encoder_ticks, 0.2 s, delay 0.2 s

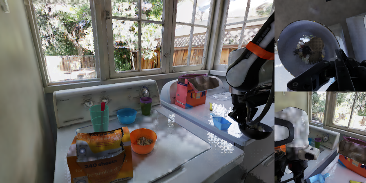R joints -40 -9 13 -156 -18 145 0, 332 -211 69, -12 -20 -97, 21 95 -22, 3. Camera 31 431 396, 88 -37 -29, -39 -92 -1
1592,1940,2197,274,1840,3702,2053,3

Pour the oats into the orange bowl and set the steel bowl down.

1576,1976,2211,278,1765,3759,2133,0
